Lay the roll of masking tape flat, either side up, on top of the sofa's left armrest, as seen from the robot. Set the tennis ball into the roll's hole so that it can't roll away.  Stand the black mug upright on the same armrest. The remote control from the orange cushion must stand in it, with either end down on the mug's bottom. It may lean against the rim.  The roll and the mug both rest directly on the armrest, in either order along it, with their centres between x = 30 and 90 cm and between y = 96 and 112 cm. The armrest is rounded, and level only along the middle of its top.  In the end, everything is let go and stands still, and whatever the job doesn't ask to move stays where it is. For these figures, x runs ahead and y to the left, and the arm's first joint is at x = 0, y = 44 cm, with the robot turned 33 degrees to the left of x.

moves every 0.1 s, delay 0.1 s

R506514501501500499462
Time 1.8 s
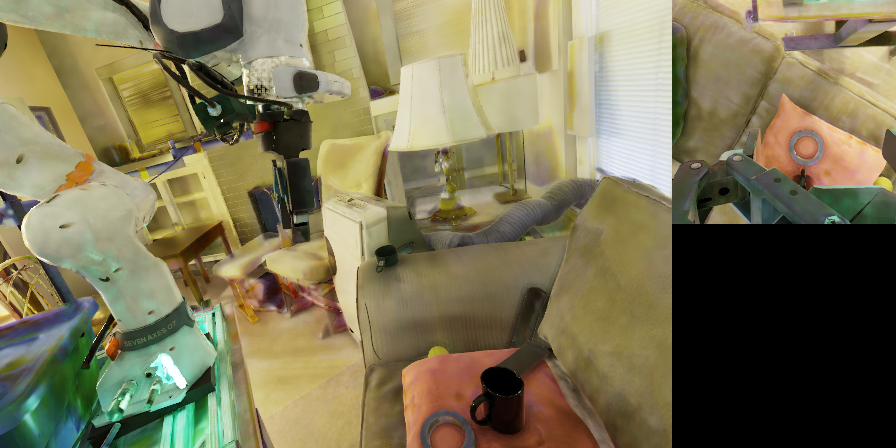C520 R477540351484598486467508594089e373440368

R513527501501501497462
R517540502502501497465
R519547502503502497476
R519550503503502497486
R520549504503502496495
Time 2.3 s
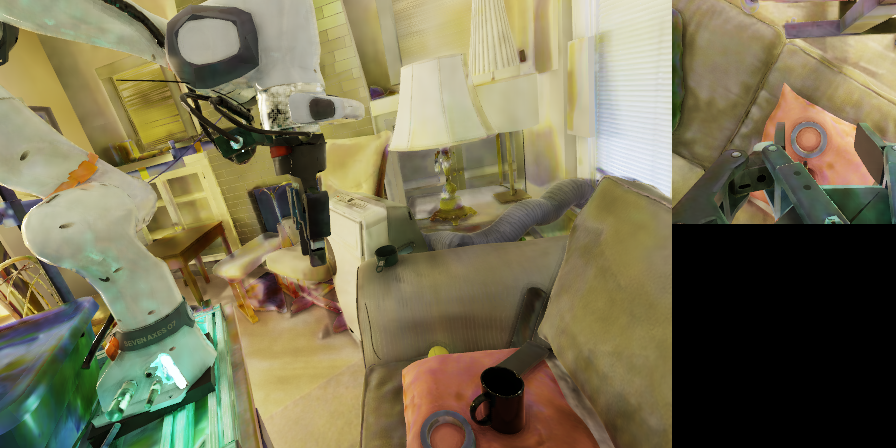C520 R482550351488598488467508594053e379438369

R521548505503502496500
R521547506504503496500
R521547506504503496500
R520548505504503496500
R520548504503502497500
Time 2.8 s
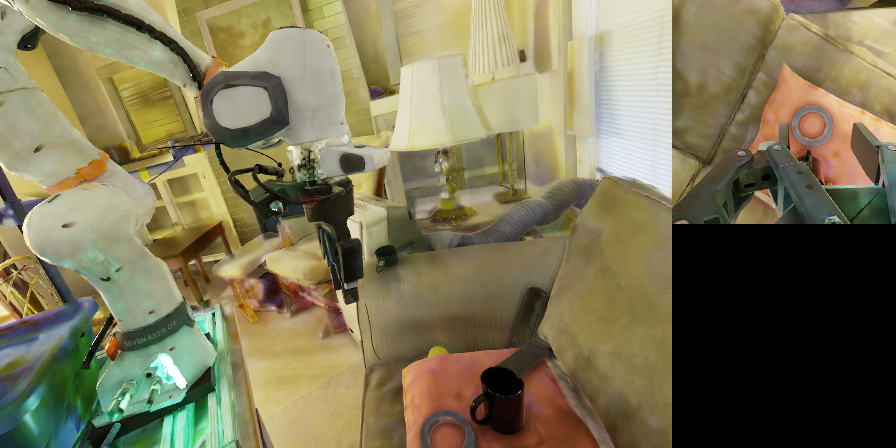C520 R490567352493599491469506595050e395437370

R520548503503501497500
R521548502503501497500
R522548501503501497500
R522548500503500497500
R523548499502500496500
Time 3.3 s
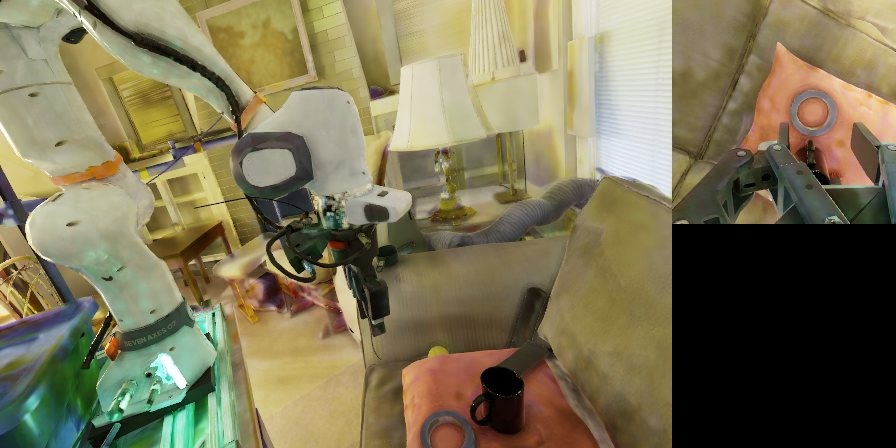C520 R496582354498600495472504596050e412438372

R524549499502500496500
R524549499502500496500
R523550499502500497500
R522551497501500497500
R522551496502500497500
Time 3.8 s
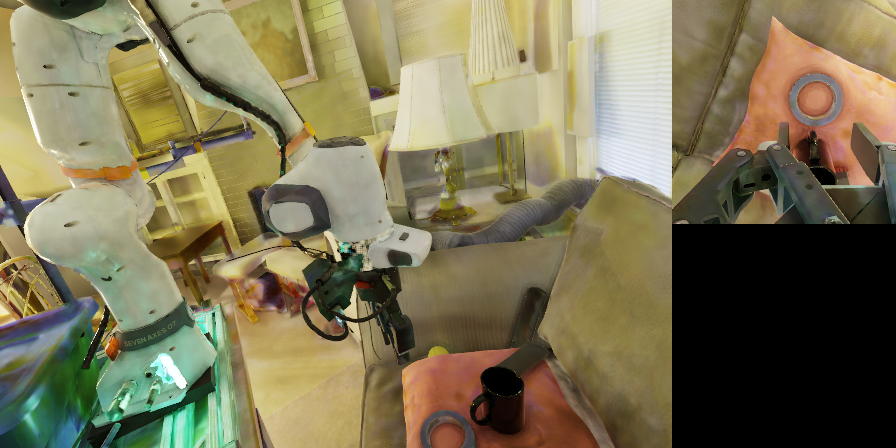C520 R503601356504600499474502597050e435446377

R521551496502500496500
R521551497503500496500
R520551498503500496500
R519552498503501496500
R518553499503501495500
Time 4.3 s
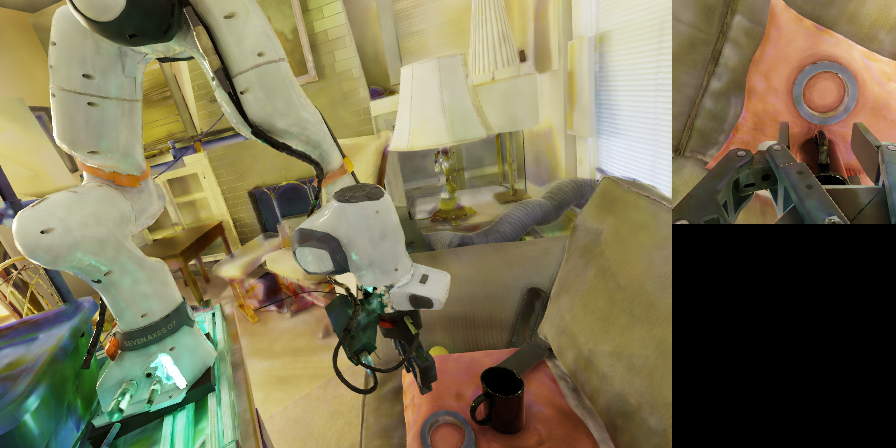C520 R510618356508600501474501597050e452458372

R518553500503501495500
R516554500503501496500
R515554500503501497500
R515551501502500497500
R512539501
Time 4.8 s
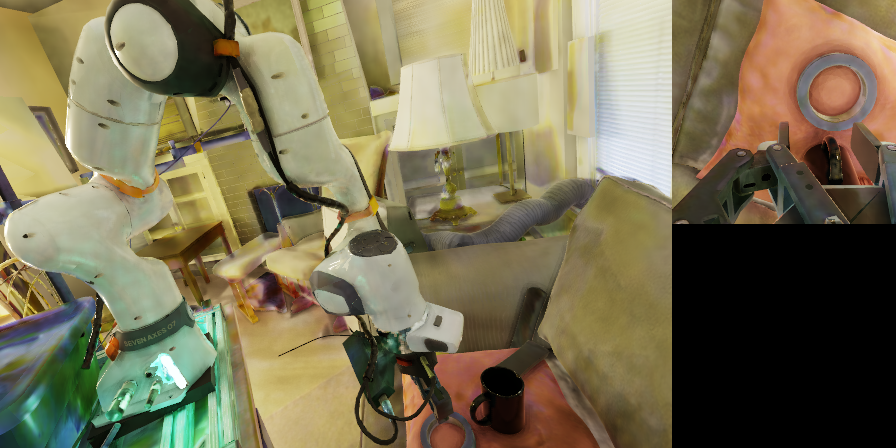C520 R514634356512599503476500597050e463472362

R511534501
R509528501
R508524500
R507522500
R505519500
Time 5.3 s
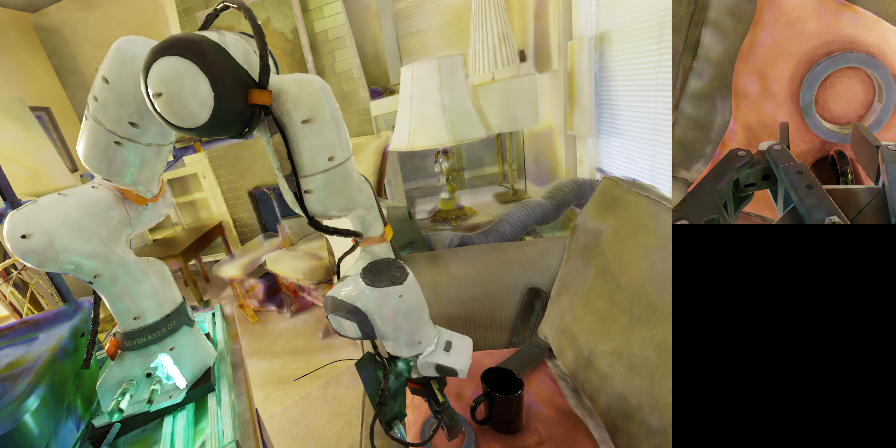C520 R517647357514599503477500597050e469484358

R504516500
R503514500
R503513500
R503512500
R503512500
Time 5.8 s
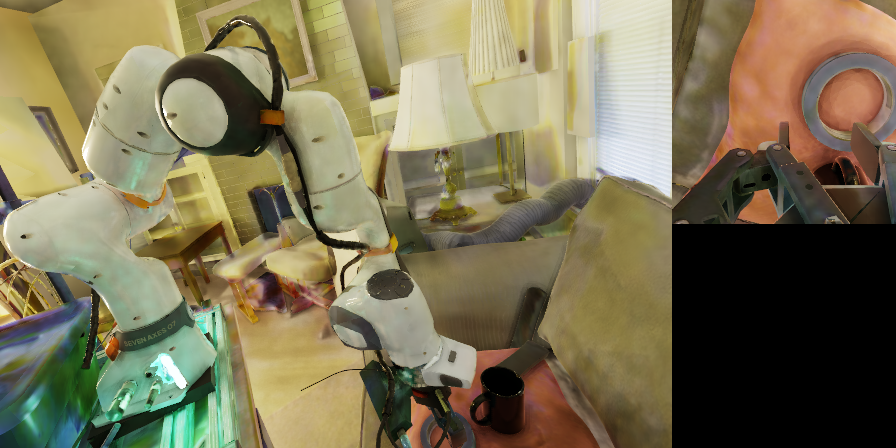C520 R518652357514599504477500597050e471489358

R502509500
R501506500
R501504500
R500502500
R500502500
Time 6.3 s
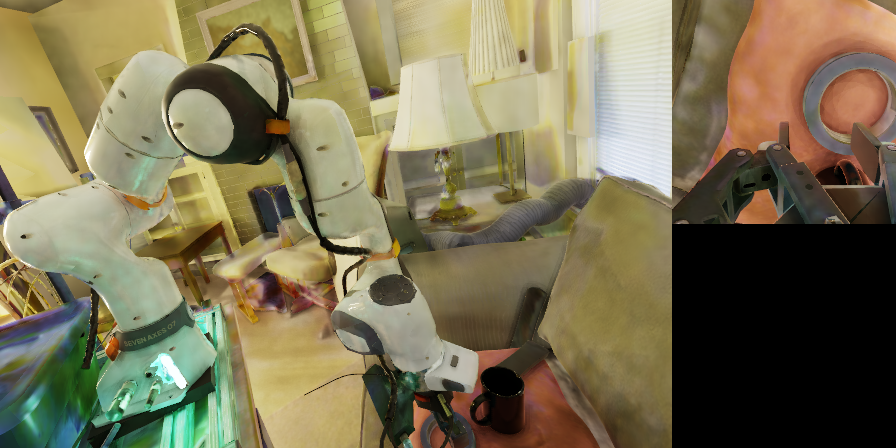C520 R518655357514599504477500597050e472492357

hold
hold
hold
hold
hold
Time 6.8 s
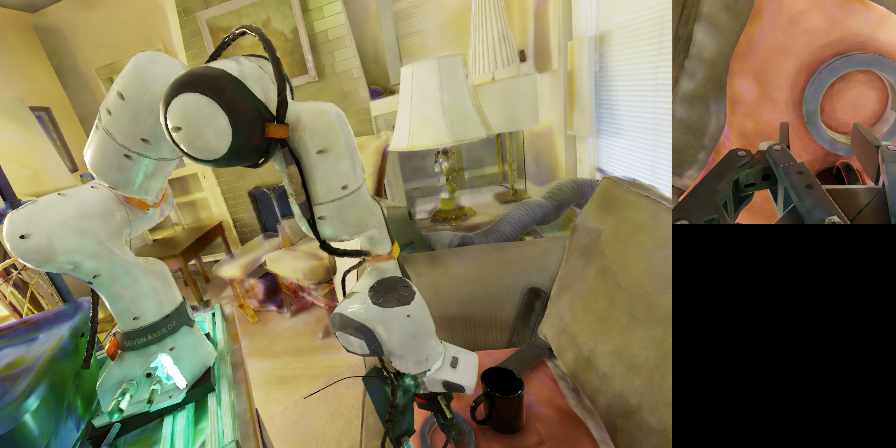C520 R518655357514599504475500597050e472492356

hold
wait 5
R503514500
R505527501
R506536501
R505532501
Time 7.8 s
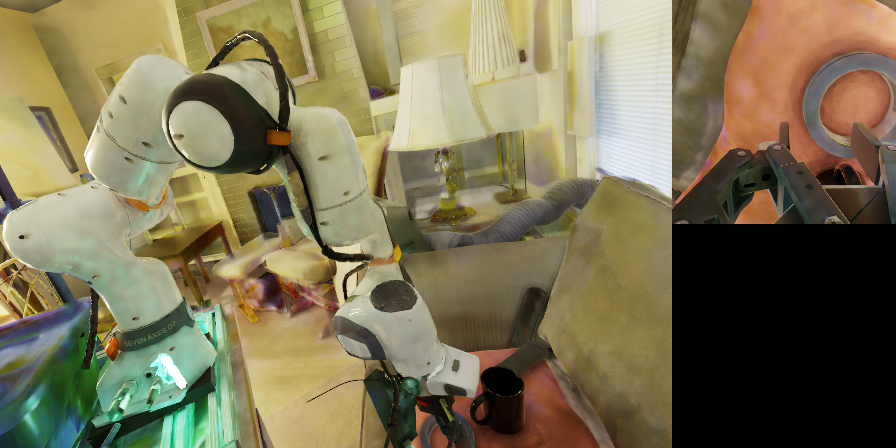C520 R519658357514599505475499597050e472495356

R506530500
R506526499
R507522499
R506520499
R505517499
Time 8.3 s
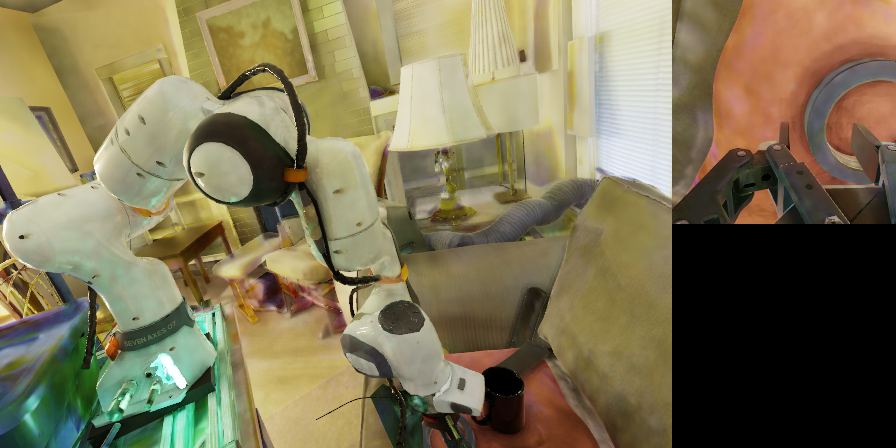C520 R520667358515599506475498597050e474504355

R504515499
R503514498
R503513498
R503513498
R502510499
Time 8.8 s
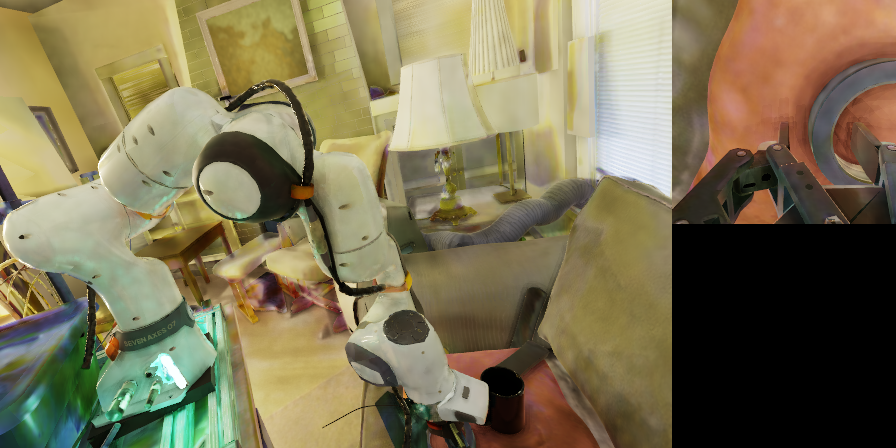C520 R521672358515599506475498597050e475509355

R501508499
R500505499
R500503498
R500502498
R500502498
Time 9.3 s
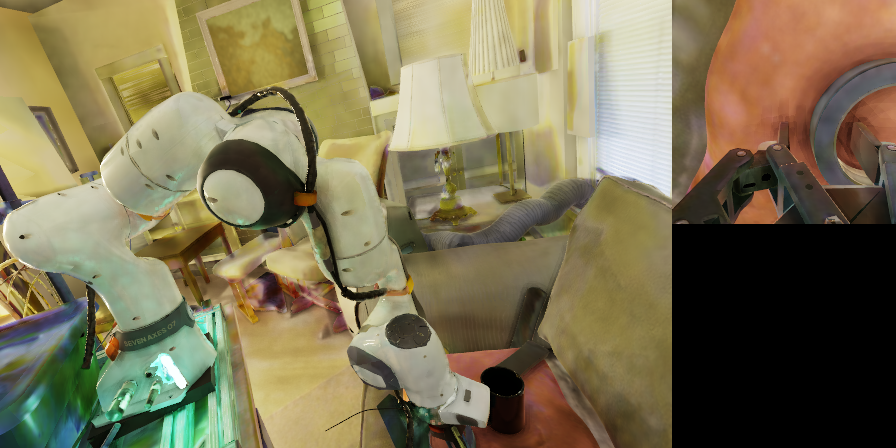C520 R522674358515599506475498597050e475511355

R499502499
hold
hold
hold
hold
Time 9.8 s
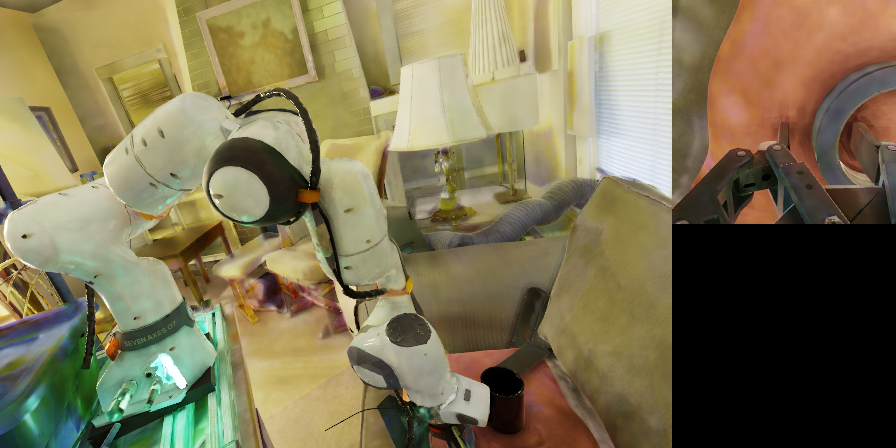C520 R522674358515599504475500597050e476511357

hold
hold
hold
hold
R500500501501501499460
R500500501501501499460
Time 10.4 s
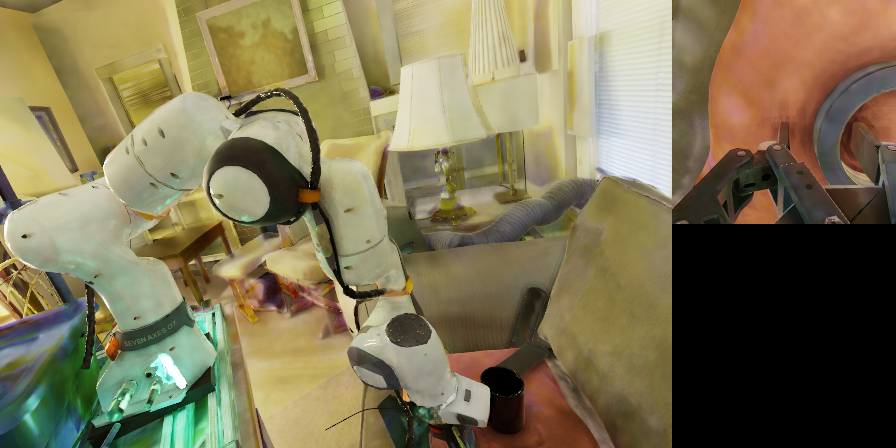C520 R522674358515599504475500597048e476511357

R500500501501500499460
R500499500500500499464
R500499500500500499474
R500499500500500499483
R500499501500500500483
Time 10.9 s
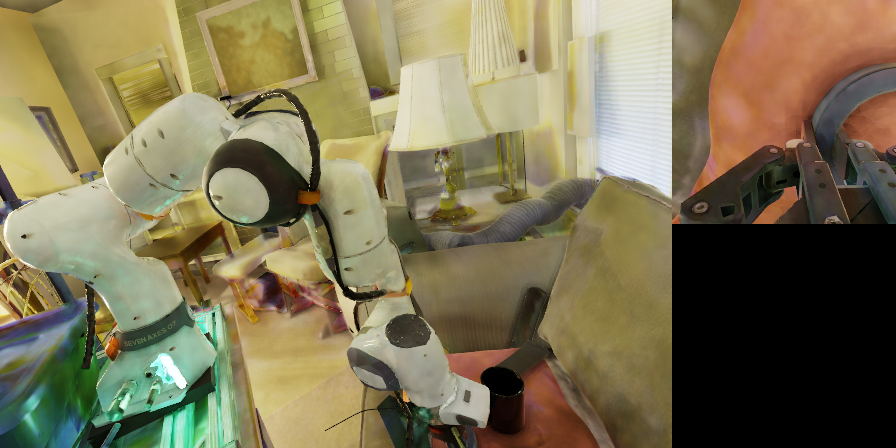C520 R522674357515599504476500597017e476511357

R500499501500500500483
hold
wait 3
R492477499
R485454497
R479433496
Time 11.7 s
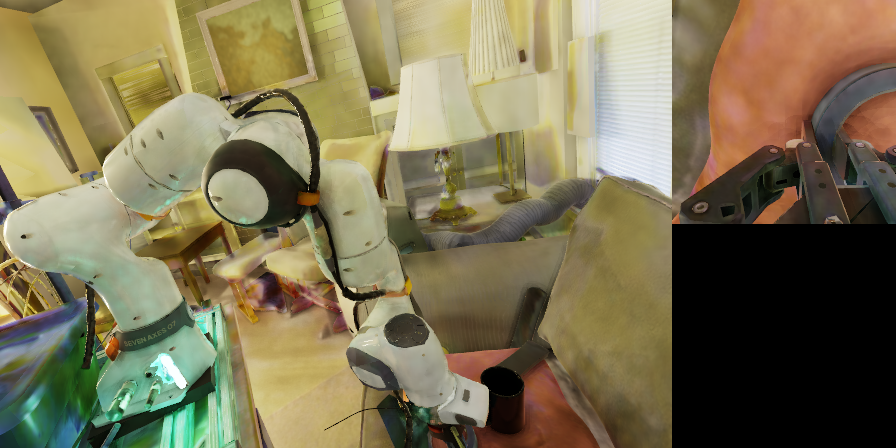C520 R522673358516599504476500597017e475509356

R474417496
R477432497
R476430505
R475430513501501504490
R478429528501503505490
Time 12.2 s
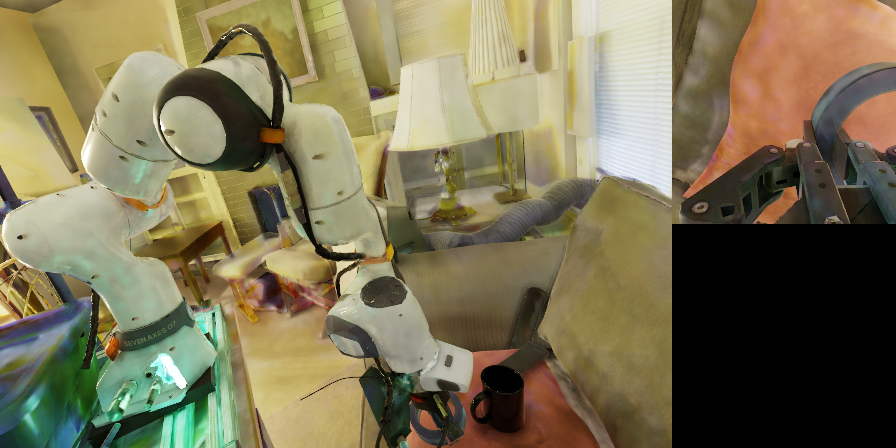C520 R518652357517598503475501597017e470490356

R482427541501504506490
R489438549500504506490
R494451551500504505490
R498462549499505505490
R497475533500505504490
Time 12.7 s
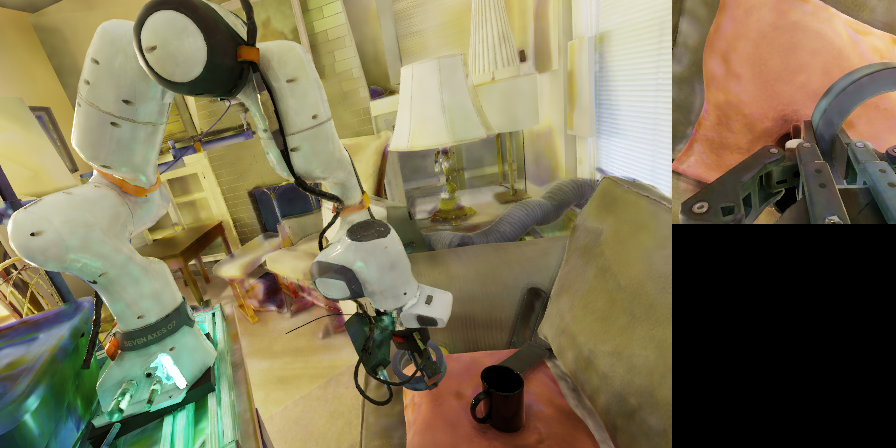C520 R515634370514599504476500597017e464472369

R501482530500505504490
R504486532500505504490
R507487537500505504490
R509488533501505503490
R512489538501505502490
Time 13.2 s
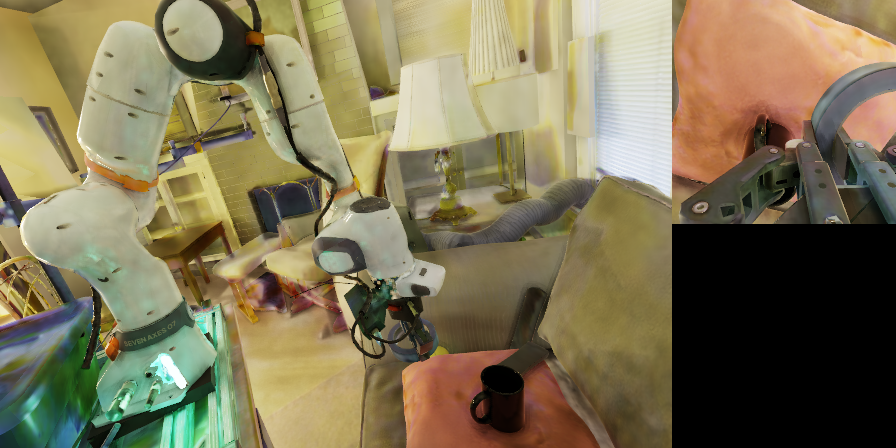C520 R516629385511599502479501598017e461468386

R513490540501505503490
R515490543501505503490
R513491535501504503490
R514492538501504503490
R514493539501505503490
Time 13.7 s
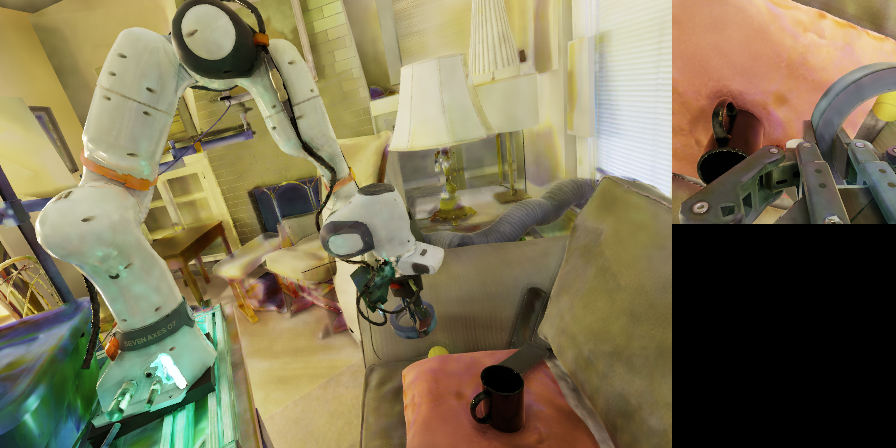C520 R519627399509600502481500598017e458468398

R517494543500505503490
R515496535500504502490
R515498538500503503490
R515499539499503503490
R517499543499503503490
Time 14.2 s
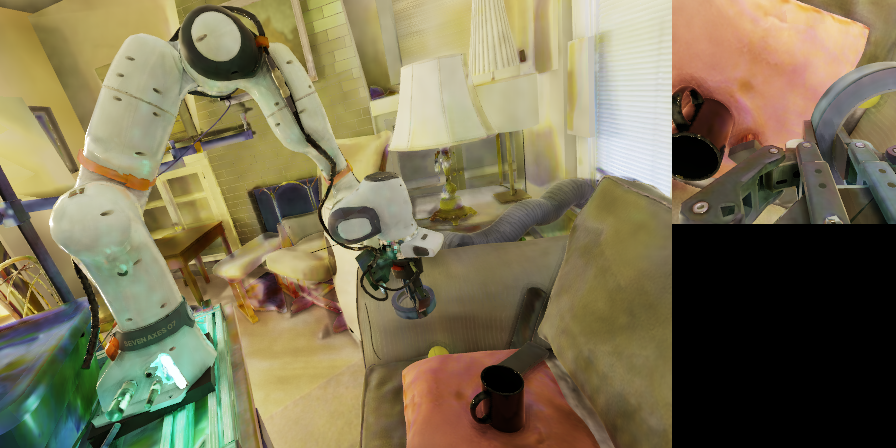C520 R523626413508600502484499599017e455469406

R515499535499503503490
R515499537499503503490
R516499539499503503490
R518498543499503503490
R516498536499503503490
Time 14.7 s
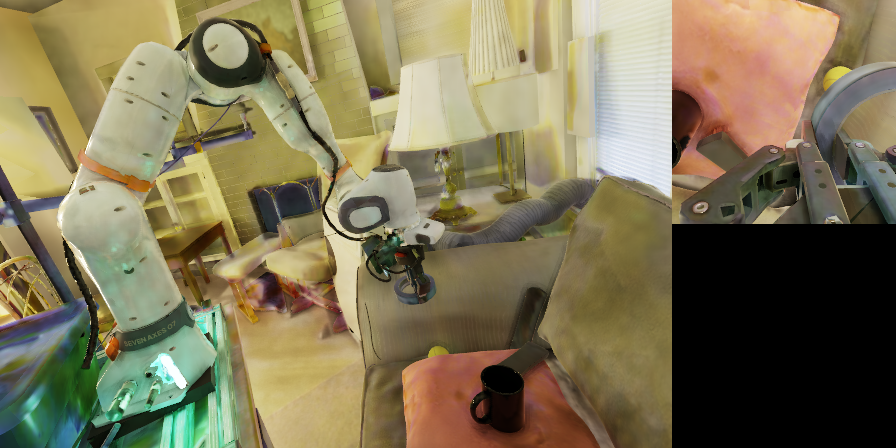C520 R527626427506600502487499599017e453472414

R516498538498503503490
R516498539498503503490
R518497545498503503490
R515498537498502502490
R515498538498502502490
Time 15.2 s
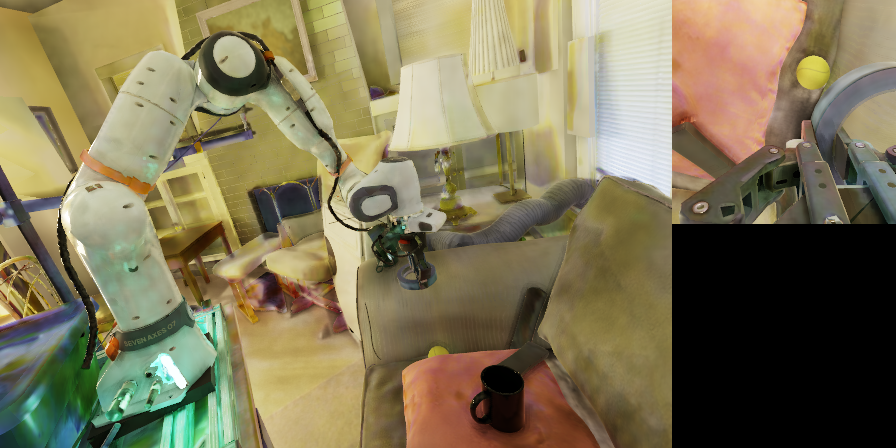C520 R531625441504600502489498599017e452476420

R515498540498503503490
R517498545498503503490
R515498537498502503490
R515498539498502502490
R515499541497502502490
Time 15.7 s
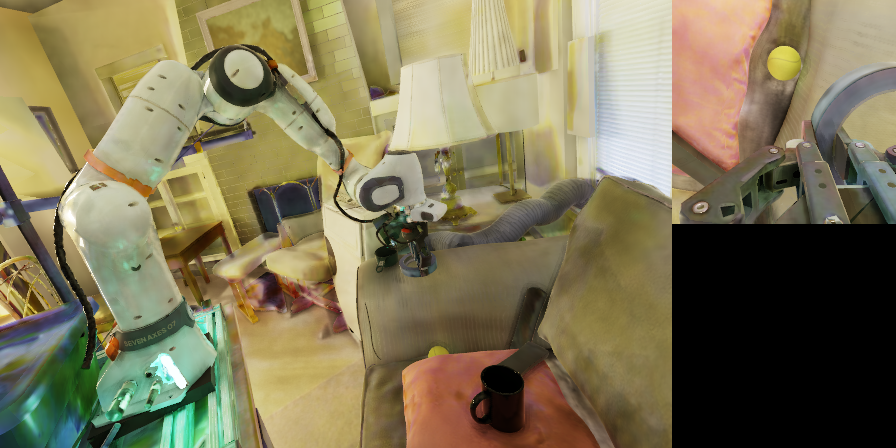C520 R535624455502600502491498600017e452481424

R516499547497502503490
R513499539497502502490
R514501541498501501490
R514504542
R514505545
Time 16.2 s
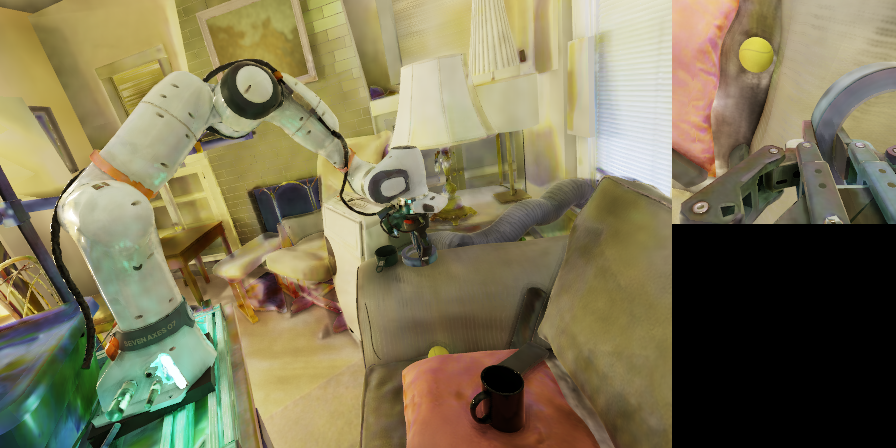C520 R539624469500600502493498600017e453488428

R511504539
R510506536
R508507532497500501490
R507507529497500501490
R505507527
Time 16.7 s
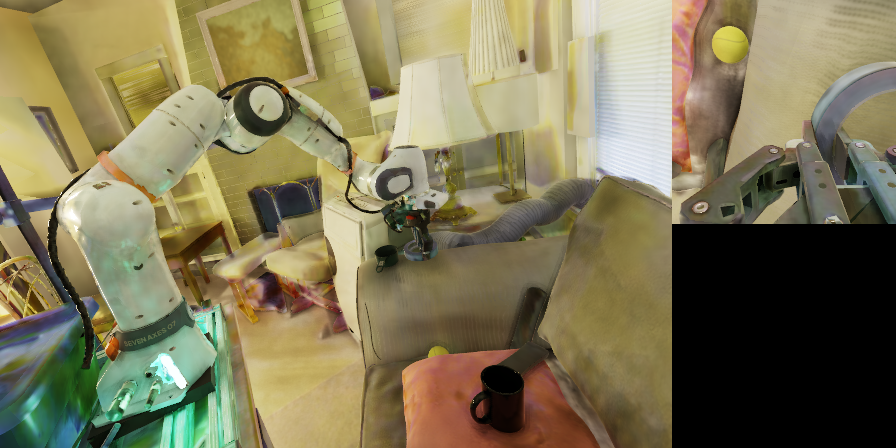C520 R543627480500600502493498600017e454497431

R504506524
R502504521
R501503519
R501501518
R500501517
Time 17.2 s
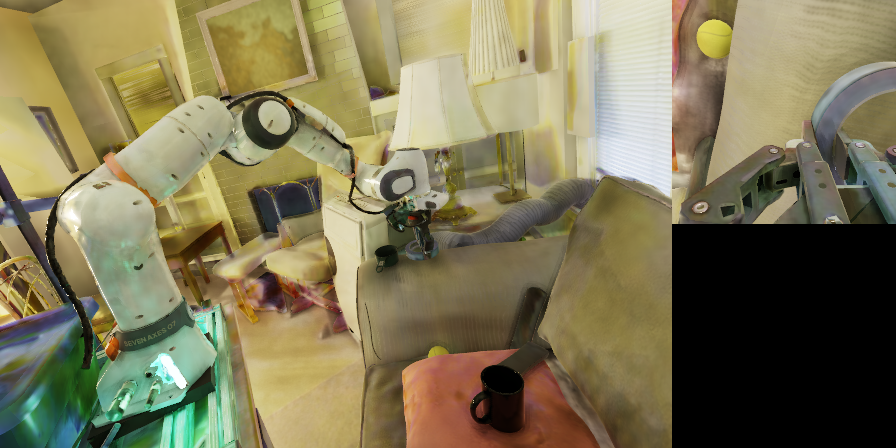C520 R545629485500600502493498600017e455504432

R500501517
R499500514
R498499511
R498498509
R497497507
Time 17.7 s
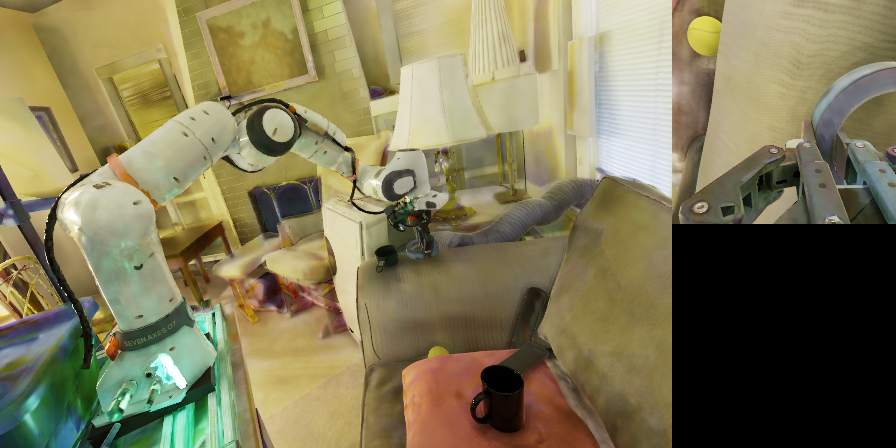C520 R545631489501600502493498600017e455508433

R497497506
R497497505
R497497505
R498498504
R499500502
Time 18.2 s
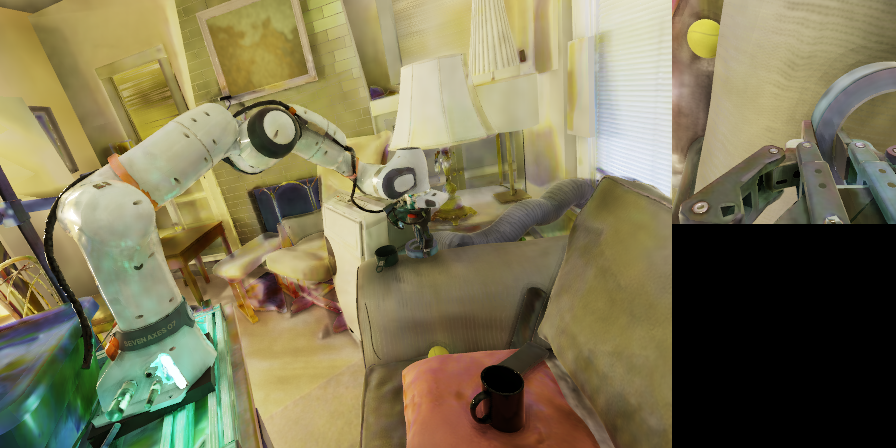C520 R545630490499600501493499600017e456509433

hold
hold
hold
hold
hold
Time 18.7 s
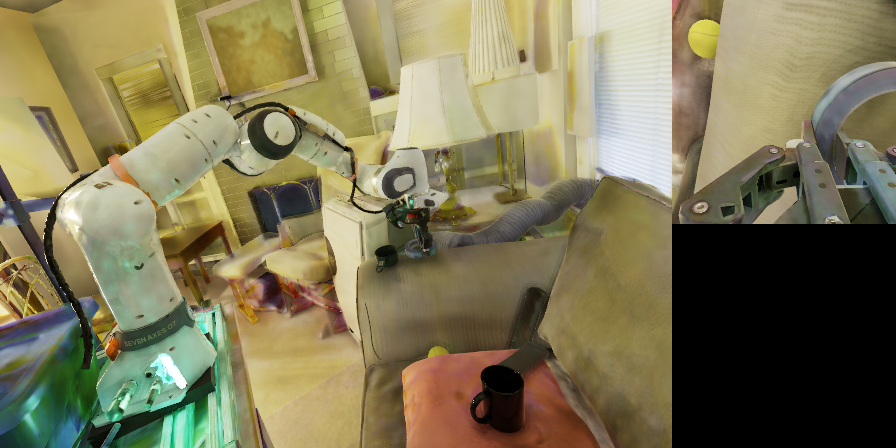C520 R545630490500600499493501600017e455510433

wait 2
R499502501
R499505502
R499508502
R500510503
R500511504
R501512504
R501512503
R501512503
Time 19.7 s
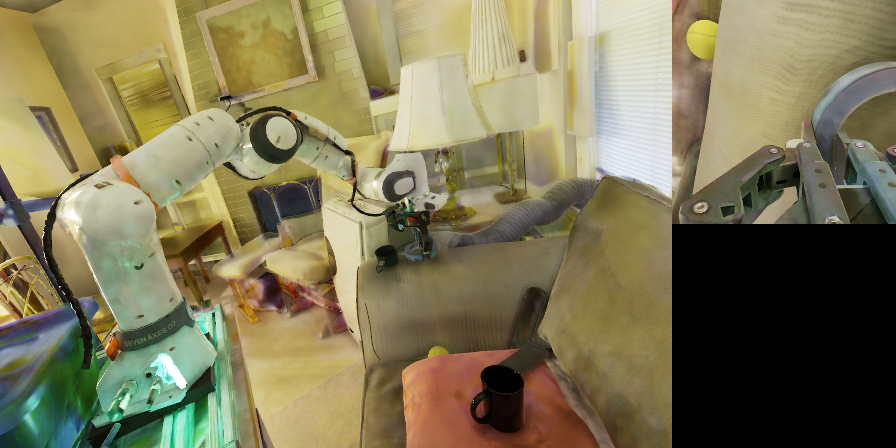C520 R545633491500600499493501600017e455513433

R501511502
R502511502
R502511502
R503511502
R503511502
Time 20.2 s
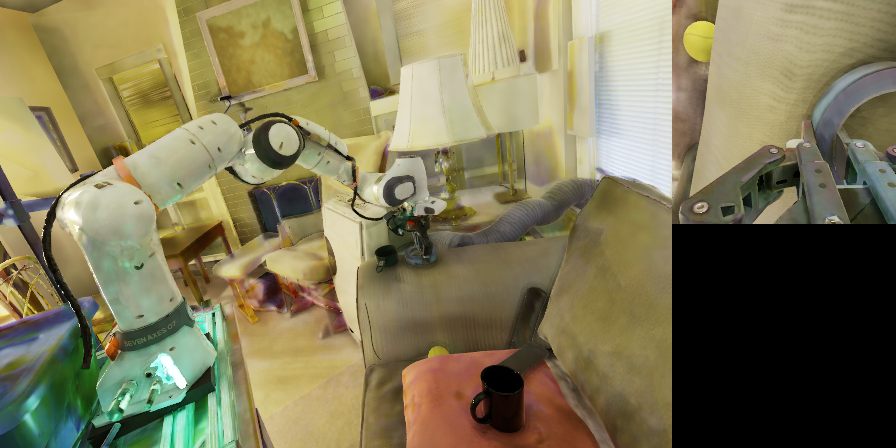C520 R544637491499600498492502600017e455516433

R504512501
R500500500500500500490
R500500500
hold
hold
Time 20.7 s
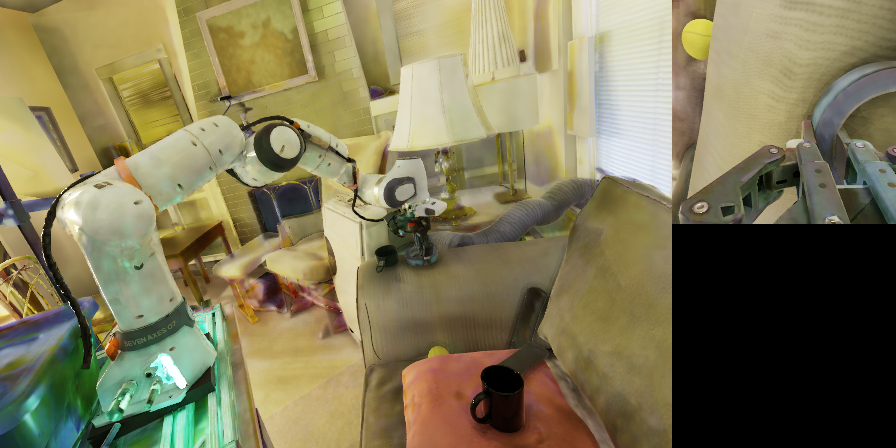C520 R544638491500600498492502600017e456517433

hold
R499500500500500500540
R499500500500500500540
R499499500501500500540
R498498501501500501540
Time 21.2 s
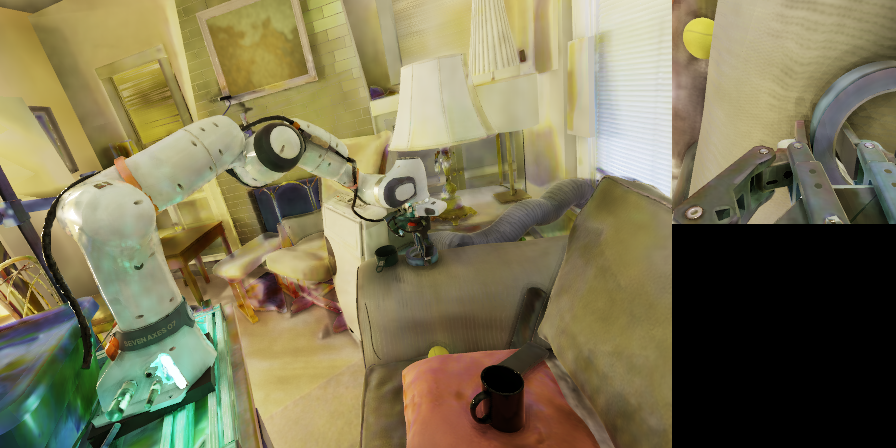C520 R545637491500600498492502600032e456517433

R499491501501500501540
R499484500501500501540
R497464494501500501533
R495445487500500501523
R489451471500495501514
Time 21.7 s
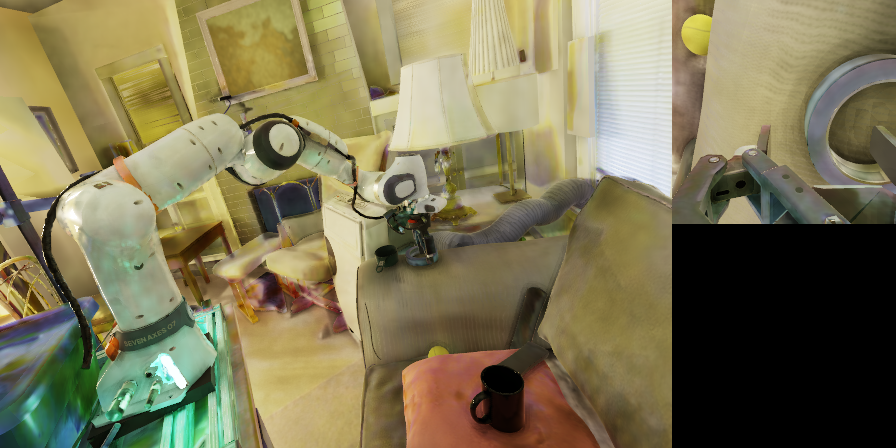C520 R546634492501600499492502600079e455514433

R482462457500490501505
R478479454501487501500
R477492449502483500500
R476498448502480499500
R478498454503481499500
